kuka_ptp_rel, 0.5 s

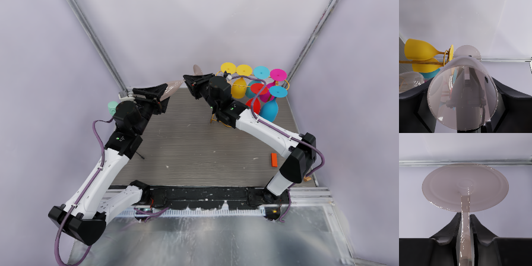R joints 45 97 89 5 17 90, 401 72 405, 88 47 -3, -3 -2 -100, 11. L joints -21 55 56 -1 -7 -90, 332 159 404, 97 -25 -2, 2 0 100, 52. Camera -112 13 855, 49 2 -87, 0 -100 -3

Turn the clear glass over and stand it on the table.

R: PTP_REL {A1 0.33, A2 -1.06, A3 -1.01, A4 0.17, A5 0.95, A6 -0.25}
R: GRIP(38.7)
L: PTP_REL {A1 0.21, A2 0.01, A3 0.00, A4 -0.23, A5 0.18, A6 0.00}
L: GRIP(11.5)
